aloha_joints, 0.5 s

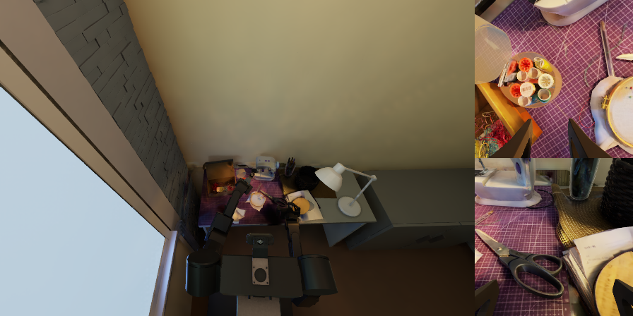R joints 5 5 0 -105 -4 0 32, 438 -221 69, 93 1 -37, 2 -100 2, 99. L joints 34 0 -23 81 3 -13 -80, 556 49 105, 53 -8 -84, -53 -81 -25, 31. Camera -95 61 1216, 63 3 -78, 3 -100 -2
[0.592, -0.001, -0.401, 1.407, 0.050, -0.231, -1.398, 0.31, 0.089, 0.084, -0.003, -1.838, -0.072, 0.007, 0.556, 0.99]

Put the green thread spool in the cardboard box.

[0.623, -0.003, -0.448, 1.337, 0.049, -0.191, -1.339, 0.32, 0.087, 0.080, 0.000, -1.841, -0.067, 0.005, 0.560, 0.99]
